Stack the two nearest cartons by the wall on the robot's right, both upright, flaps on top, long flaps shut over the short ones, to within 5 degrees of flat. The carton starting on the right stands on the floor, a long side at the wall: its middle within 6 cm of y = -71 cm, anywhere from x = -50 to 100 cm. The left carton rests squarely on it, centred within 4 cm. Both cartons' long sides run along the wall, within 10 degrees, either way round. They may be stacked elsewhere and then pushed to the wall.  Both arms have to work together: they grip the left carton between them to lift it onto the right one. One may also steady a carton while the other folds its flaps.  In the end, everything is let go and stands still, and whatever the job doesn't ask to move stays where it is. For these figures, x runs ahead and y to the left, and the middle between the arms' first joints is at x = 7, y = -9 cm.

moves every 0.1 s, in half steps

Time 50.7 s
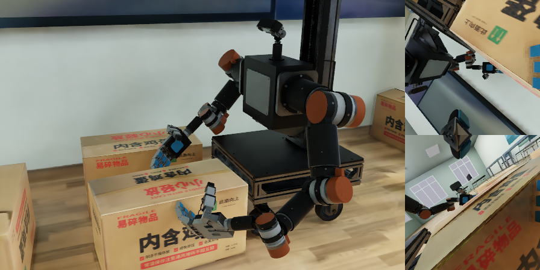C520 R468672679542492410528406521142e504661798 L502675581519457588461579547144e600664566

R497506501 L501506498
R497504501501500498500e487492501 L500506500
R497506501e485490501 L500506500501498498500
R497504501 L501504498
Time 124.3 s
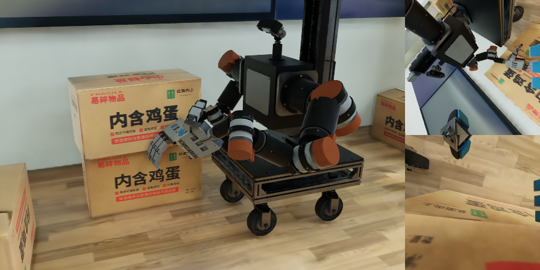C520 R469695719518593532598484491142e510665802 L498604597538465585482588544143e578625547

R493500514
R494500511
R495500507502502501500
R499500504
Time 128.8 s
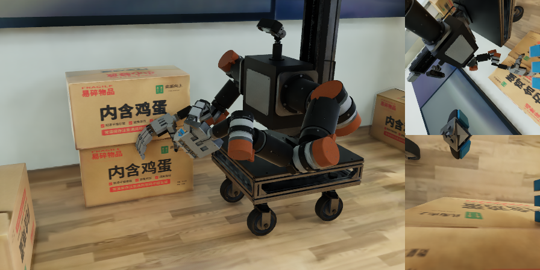C520 R450695740526594523595479476142e504664817 L498604597538465585482588544143e578625547

R490500511
R490500511500502500500
R491500512498504499500
R491500512
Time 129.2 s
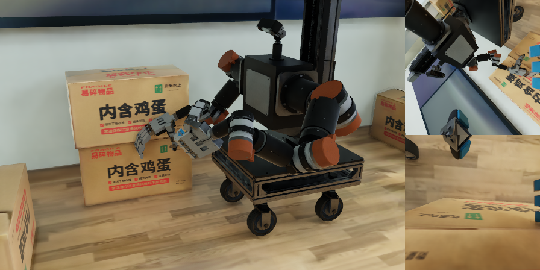C520 R448694742527594522594479475142e504664819 L498604597538465585482588544143e578625547

R490500511
R490500511500502500500
R490500511
R491500512500504500500
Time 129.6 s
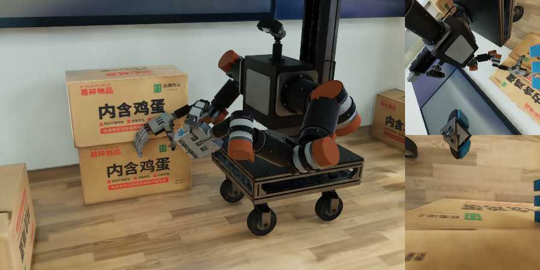C520 R446694744527594521594479473142e503664821 L498604597538465585482588544143e578625547

R491500512
R490500511
R490500511498502499500
R490500511
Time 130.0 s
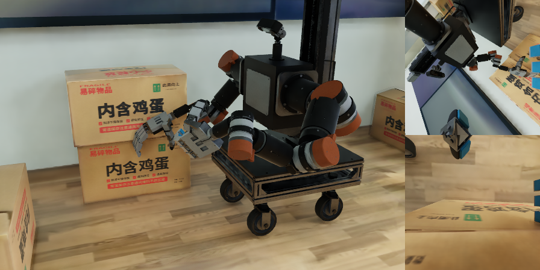C520 R444694746528594520594478472142e503663822 L498604597538465585482588544143e578625547

R491500512500504500500
R491500512
R490500511
R490500511498502499500
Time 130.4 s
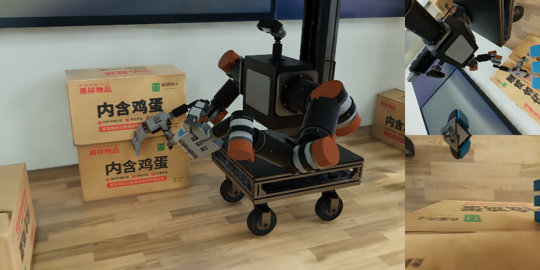C520 R442694749528594519593478470142e503663823 L498604597538465585482588544143e578625547

R490500511
R492500510501504498500
R492500510
R490500509
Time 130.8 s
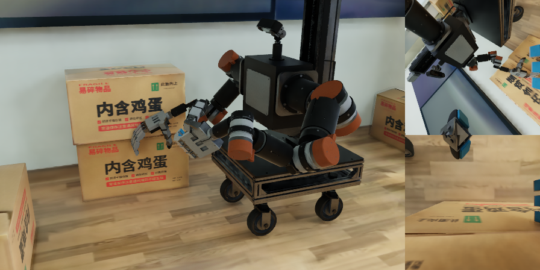C520 R441694750529594518592477469142e502663824 L498604597538465585482588544143e578625547

R490500511500502500500
R491500512
R508498477496498499500
R526496446494492498500
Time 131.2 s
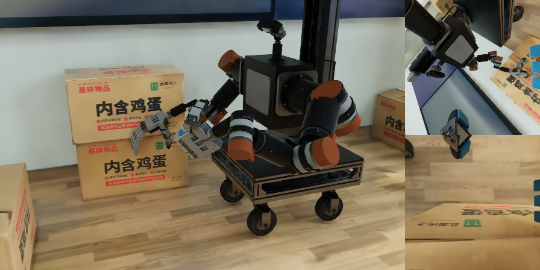C520 R441694748530594517592476470142e502663823 L498604597538465585482588544143e578625547

R525496450496492499500
R518498464496494499500
R509500482
R501500496
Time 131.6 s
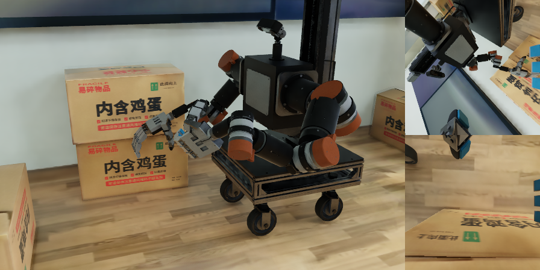C520 R444694742530594516593475474142e502663820 L498604597538465585482588544143e578625547

hold
hold
hold
hold
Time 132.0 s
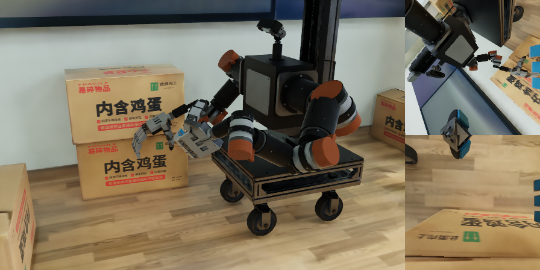C520 R444694742530594516593475474142e502663820 L498604597538465585482588544143e578625547

hold
hold
hold
hold
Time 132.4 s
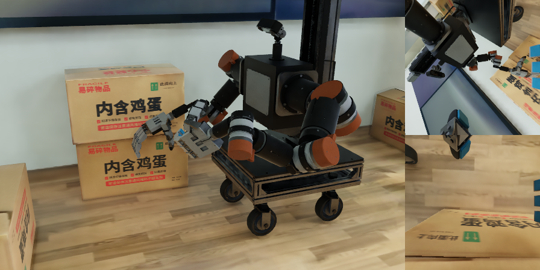C520 R444694742530594516593475474142e502663820 L498604597538465585482588544143e578625547

hold
hold
hold
hold
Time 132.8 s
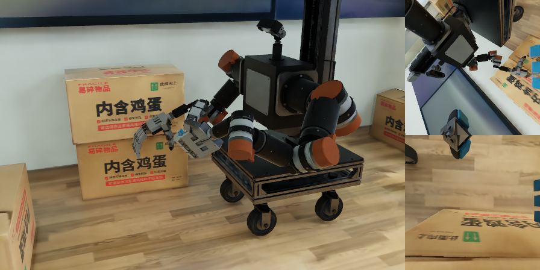C520 R444694742530594516593475474142e502663820 L498604597538465585482588544143e578625547

done
